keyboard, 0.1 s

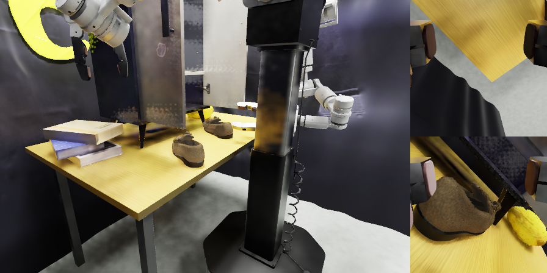R 161 235 1071, -92 0 39, 29 -68 68, 101. L -327 29 735, 9 99 -7, 97 -7 23, 102. Camera 362, 0 31 95, 100 0 0

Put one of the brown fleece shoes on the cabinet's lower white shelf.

-
